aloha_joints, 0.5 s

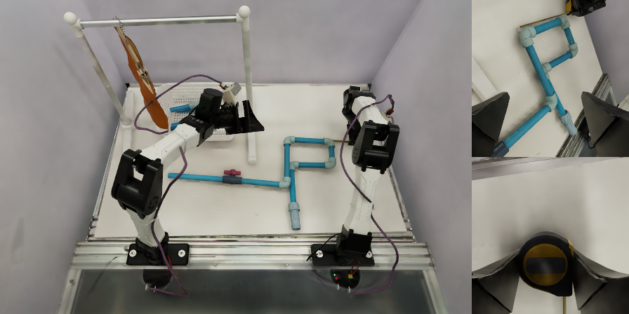R joints -9 142 120 -66 40 87, 462 -460 20, -9 -64 -77, -99 12 2, 54. L joints -27 101 76 -4 33 -34, 385 -7 202, 40 -81 -43, -41 -57 71, 84. Camera -164 49 967, 49 0 -87, 0 -100 0
[-0.465, 1.770, 1.318, -0.074, 0.578, -0.592, 0.98, -0.154, 2.480, 2.088, -1.158, 0.703, 1.525, 0.63]

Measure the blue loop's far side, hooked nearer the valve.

[-0.465, 1.770, 1.318, -0.074, 0.578, -0.592, 0.98, -0.156, 2.473, 2.074, -1.156, 0.695, 1.530, 0.34]
